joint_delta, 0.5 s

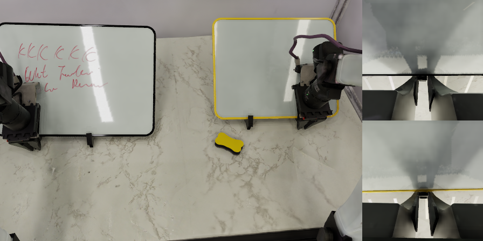R joints -10 106 65 -31 -1 -9, 357 -365 21, 32 -2 -95, -2 -100 1, 13. L joints 9 104 62 -31 3 9, 340 357 19, 30 -2 -96, 0 -100 2, 14. Camera -123 6 695, 60 -5 -80, -7 -100 0

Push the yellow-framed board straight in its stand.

R501491501508491502487 L501497506530498496486
